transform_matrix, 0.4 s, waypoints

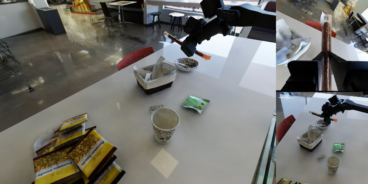R 548 -98 197, 78 -17 -60, 10 -91 40, 11. Camera 261 510 447, 55 -52 -65, -72 -69 -6
matrix: 0.619 0.104 0.778 0.548 0.370 -0.913 -0.173 -0.098 0.692 0.395 -0.604 0.197; gripper: 0.011

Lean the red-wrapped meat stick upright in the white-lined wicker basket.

matrix: 0.319 -0.118 0.940 0.628 0.106 -0.982 -0.159 -0.006 0.942 0.150 -0.301 0.247; gripper: 0.000
